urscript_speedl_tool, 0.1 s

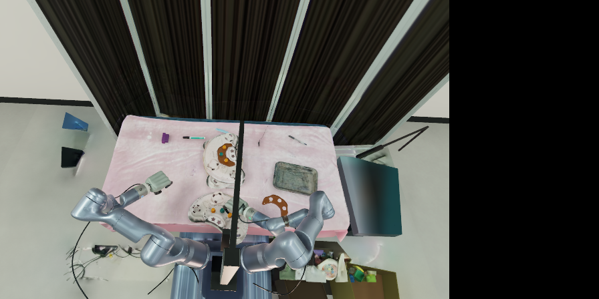R 62 1298 376, -35 87 -36, -72 0 69, 16, tips -18 97 114, -36 116 137, -40 79 98, -50 82 79, -68 78 74. L -280 1219 482, 1 100 -1, 75 0 66, 24, tips -10 93 115, 6 117 139, 15 78 86, 28 81 72, 46 79 68. Camera 1382, 2 86 51, 100 -3 0

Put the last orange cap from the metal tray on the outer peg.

speedl(in_tool([0.025, 0.016, 0.022, 0.08, 0.01, -0.12]), a=5) # right
rq_move(234) # right
set_thumb([0.000, 0.000, 0.000]) # right
set_index([0.000, 0.000, 0.000]) # right
set_middle([0.000, 0.000, 0.000]) # right
set_ring([0.000, 0.000, 0.000]) # right
set_little([0.000, 0.000, 0.000]) # right
speedl(in_tool([0.026, -0.018, 0.001, 0.01, 0.07, -0.01]), a=5) # left
rq_move(181) # left
set_thumb([0.000, 0.000, 0.000]) # left
set_index([0.000, 0.000, 0.000]) # left
set_middle([0.000, 0.000, 0.000]) # left
set_ring([0.000, 0.000, 0.000]) # left
set_little([0.000, 0.000, 0.000]) # left
